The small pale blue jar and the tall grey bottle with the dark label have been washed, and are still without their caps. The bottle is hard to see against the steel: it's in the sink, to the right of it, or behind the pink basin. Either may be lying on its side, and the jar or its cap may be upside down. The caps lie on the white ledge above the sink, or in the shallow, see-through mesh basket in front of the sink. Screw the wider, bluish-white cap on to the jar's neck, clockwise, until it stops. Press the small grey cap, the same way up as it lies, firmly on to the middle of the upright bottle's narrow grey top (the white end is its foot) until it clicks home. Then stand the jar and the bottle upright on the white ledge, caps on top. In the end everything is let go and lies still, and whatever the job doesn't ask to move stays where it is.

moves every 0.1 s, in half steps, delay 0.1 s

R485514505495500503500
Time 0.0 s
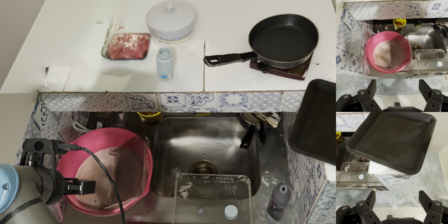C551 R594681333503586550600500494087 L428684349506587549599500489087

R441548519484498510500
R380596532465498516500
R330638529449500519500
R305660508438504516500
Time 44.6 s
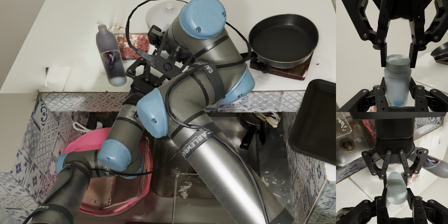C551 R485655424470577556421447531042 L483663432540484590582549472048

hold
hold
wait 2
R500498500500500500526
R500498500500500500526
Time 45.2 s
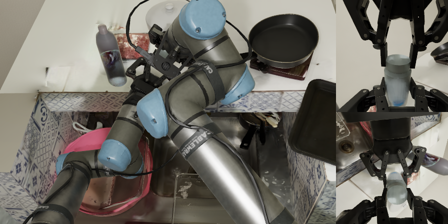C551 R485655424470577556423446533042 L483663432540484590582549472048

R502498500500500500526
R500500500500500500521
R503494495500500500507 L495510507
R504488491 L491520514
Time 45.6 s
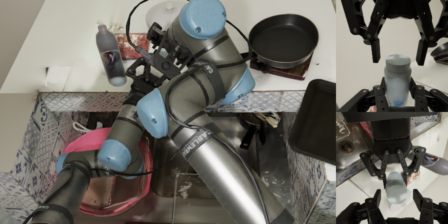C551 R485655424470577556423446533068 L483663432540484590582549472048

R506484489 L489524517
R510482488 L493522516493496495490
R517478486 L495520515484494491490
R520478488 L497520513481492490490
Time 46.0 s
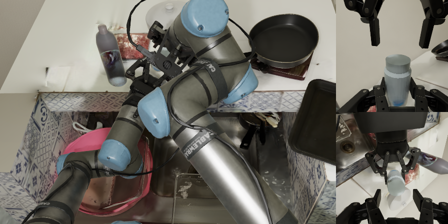C551 R486653423470577556423446533068 L482666434540485591583549472048

R522482489 L498518511477490487490
R523486491 L500520510472486486490
R527482492 L502518510468484482490
R527486492 L502518510468484482490
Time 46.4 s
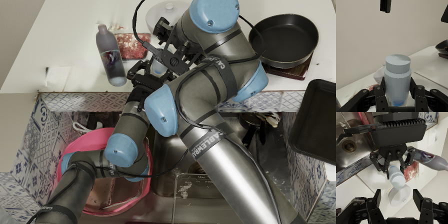C551 R490649420470577557423446533068 L482671437532496595588537471048

R527486492 L502518510469486482490
R527484492 L502516510469486482490
R527486492 L502518510469486482490
R527486492 L502518510468484482490
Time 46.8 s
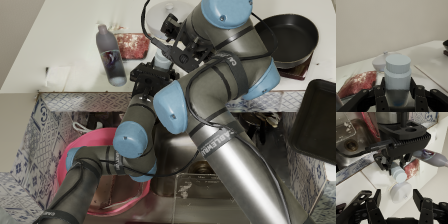C551 R495646419470577557423446533068 L482675439523515596595519475048

R527484492 L500522508477488487490
R527486492 L502522508484492491490
R527486492 L501524506491496496490
R527482492 L501522506493498497490
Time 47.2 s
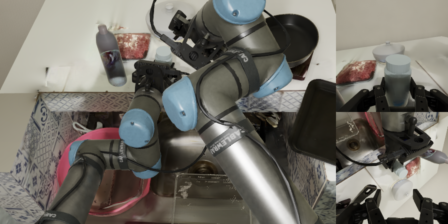C551 R500643418470577557423446533068 L482679440518528594597508479048

R527486492 L501518504
R517490494 L501512504
R507494496 L500506502
L500502500500500500529
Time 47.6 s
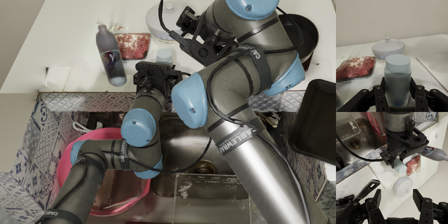C551 R504640416470577557423446533068 L482682441517529594598507480048

L500500500500500500529
L500500500500500500529
L500500500500500500524
R508488498 L497490484500500500511
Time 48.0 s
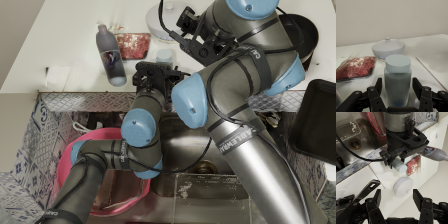C551 R504640416470577557423446533068 L482682441517529594598507480066

R518478496 L493480469
R533458493 L489460441
R541448489 L485446423
R539450490 L486448427
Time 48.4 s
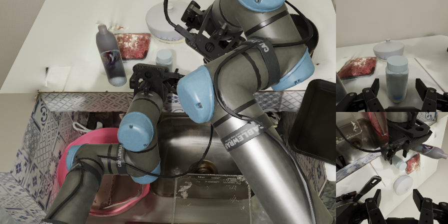C551 R508635415470577556423446533068 L481677434517529594598507480077

R529464492 L488460443
R514484497 L494480473
R506494499 L495492489
hold
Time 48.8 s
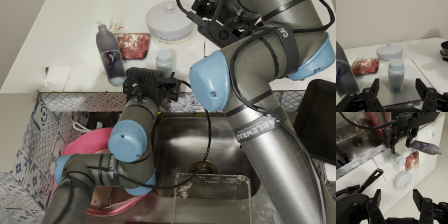C551 R513629414470577557423446533068 L479671424517529594598507480077

hold
hold
hold
hold
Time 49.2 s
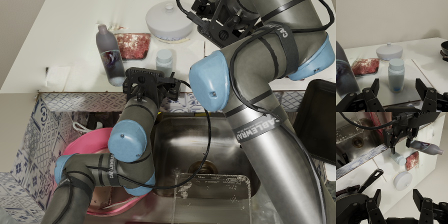C551 R513629414470577556423446533068 L479671424517529594598507480077

hold
hold
hold
hold
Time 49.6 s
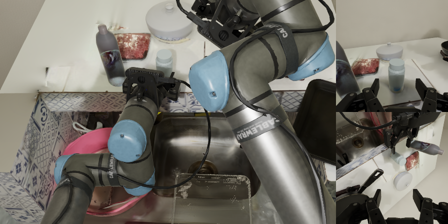C551 R513629414470577556423446533068 L479671425517529594598507480077

hold
hold
hold
hold
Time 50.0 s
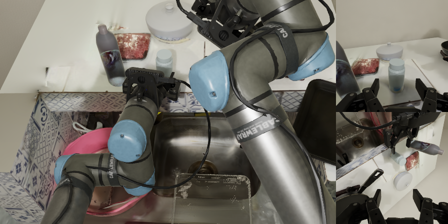C551 R513629414470577556423446533068 L479671425517529594598507480077

done
